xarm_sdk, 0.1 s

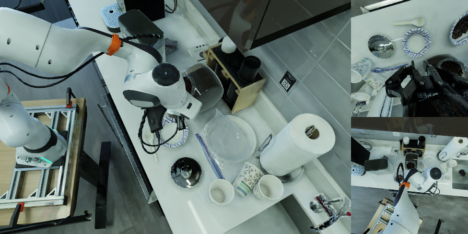R 590 3 161, 13 9 -99, -17 98 6, 31. Camera 544 -410 988, 3 46 -89, 100 -6 0
arm.set_servo_cartesian([589.9, 2.6, 160.9, 176.2, 8.1, -170.9])
arm.set_gripper_position(312)

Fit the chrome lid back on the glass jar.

arm.set_servo_cartesian([603.0, -39.2, 146.0, 177.4, 1.0, -174.3])
arm.set_gripper_position(610)
